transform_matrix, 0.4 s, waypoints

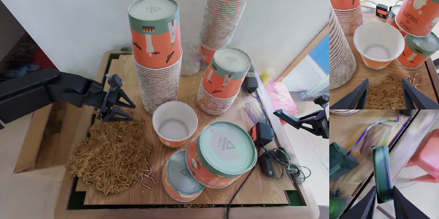R 476 -505 92, 45 33 -83, 59 -81 0, 27. L 465 137 193, -11 -82 -57, -98 1 19, 52. Base. Camera 220 24 609, 52 0 -85, 0 -100 0
right matrix: 0.673 0.589 0.448 0.476 0.488 -0.808 0.330 -0.505 0.556 -0.003 -0.831 0.092; gripper: 0.027
left matrix: 0.150 -0.982 -0.114 0.465 -0.577 0.006 -0.817 0.137 0.803 0.188 -0.566 0.193; gripper: 0.052
base: 0.000 0.000 0.000

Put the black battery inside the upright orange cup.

right matrix: 0.507 0.841 0.188 0.469 0.795 -0.541 0.275 -0.398 0.333 0.010 -0.943 0.198; gripper: 0.017
left matrix: 0.151 -0.982 -0.115 0.464 -0.577 0.006 -0.816 0.137 0.802 0.190 -0.566 0.193; gripper: 0.053
